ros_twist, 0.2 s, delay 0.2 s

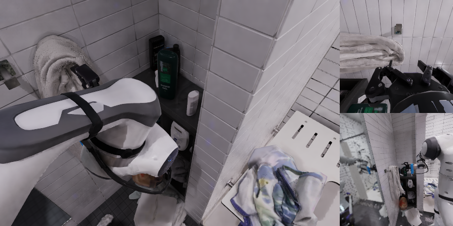R 617 44 432, 52 85 -1, 0 1 100, 88. Camera 241 -296 824, 63 15 -76, 23 -97 0

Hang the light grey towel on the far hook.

twist: {linear: {x: -0.003, y: 0.002, z: 0.000}, angular: {x: 0.00, y: 0.00, z: 0.00}}
gripper: {position: 0.088}
